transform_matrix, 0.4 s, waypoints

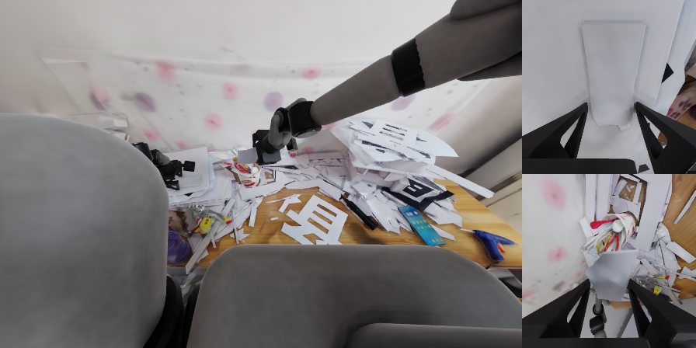R 483 70 263, 49 44 -75, -76 -21 -61, 59. L 513 440 77, 13 -4 -99, -98 -18 -12, 76. Base. Camera 62 58 588, 70 0 -71, 0 -100 1
right matrix: 0.428 -0.762 0.486 0.483 -0.872 -0.206 0.444 0.070 -0.238 -0.614 -0.753 0.263; gripper: 0.059
left matrix: 0.176 -0.976 0.126 0.513 -0.982 -0.182 -0.038 0.440 0.060 -0.117 -0.991 0.077; gripper: 0.076
base: 0.000 0.000 0.000

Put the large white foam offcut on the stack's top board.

right matrix: 0.419 -0.777 0.470 0.481 -0.872 -0.201 0.446 0.068 -0.253 -0.596 -0.762 0.257; gripper: 0.048
left matrix: 0.170 -0.976 0.135 0.515 -0.984 -0.177 -0.036 0.440 0.059 -0.127 -0.990 0.093; gripper: 0.077
